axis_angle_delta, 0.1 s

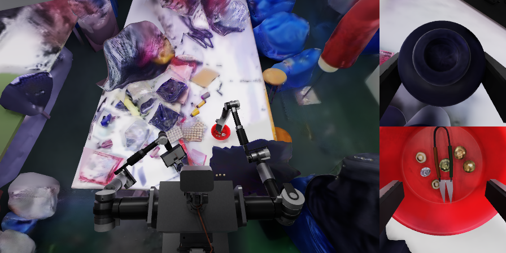R 629 -209 98, 1 0 -100, 87 -50 0, 60. L 311 103 101, -47 -34 -81, -59 81 0, 46. Camera -114 12 1415, 50 1 -87, 0 -100 -2

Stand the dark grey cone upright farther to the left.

right position: 0.0 0.0 0.0; gripper: 6.0
left position: -1.0 1.7 2.3; rotation: 0.13 -0.90 0.42 0.4; gripper: 0.2
